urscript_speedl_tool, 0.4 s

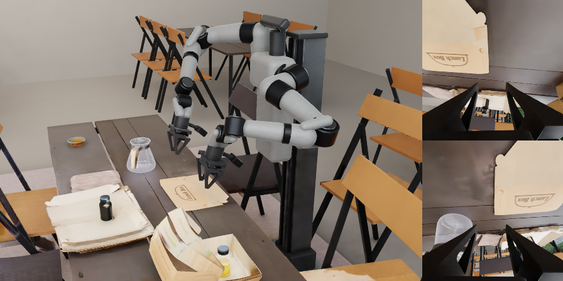R -139 705 1824, -22 96 -20, 37 -11 -92, 54. L -21 706 1532, -29 96 -2, 37 10 -92, 53. Camera 821, 0 34 94, 100 0 0

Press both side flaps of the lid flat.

halt
